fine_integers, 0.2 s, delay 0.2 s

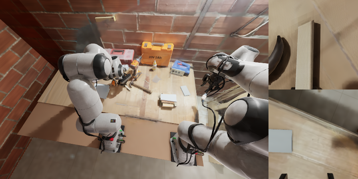R 377 -409 217, -5 13 -99, -94 -34 0, 50. L 472 267 14, -10 -14 -98, -79 61 -1, 20. Camera -99 20 929, 49 13 -86, 14 -99 -7
37656,-40905,21694,-25069,17545,1749,5021,47183,26724,1385,13165,-26763,1252,1964

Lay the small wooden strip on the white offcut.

37656,-40905,21694,-25069,17545,1749,4962,46593,26411,3715,13166,-26715,1146,29
